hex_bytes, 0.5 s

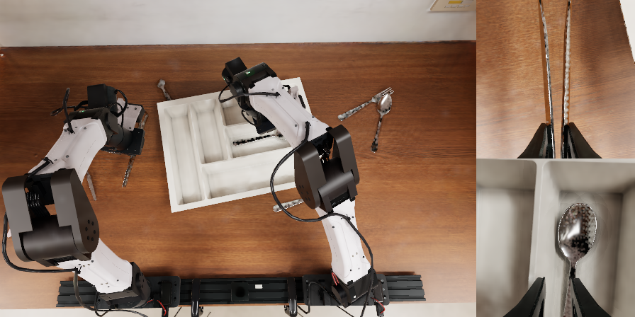R 93 796 411, 37 91 18, 28 8 -96, 19. L -284 813 343, 6 98 21, 99 -3 -14, 14. Camera 882, 0 94 35, 100 0 0

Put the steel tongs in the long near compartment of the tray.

AEC867831834786603CAD84DABD6B075B7C0A8DFFF
